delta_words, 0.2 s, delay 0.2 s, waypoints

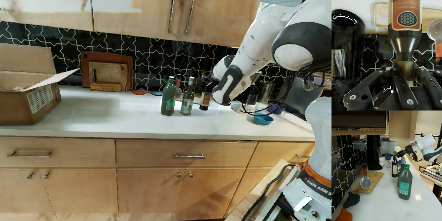R 307 233 956, 6 49 87, -100 2 6, 26. Camera 445, 5 44 90, 99 -10 0

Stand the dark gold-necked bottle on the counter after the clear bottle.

R left 8 near 41 tipaway 1 ccw 2 tipleft 1 close 26
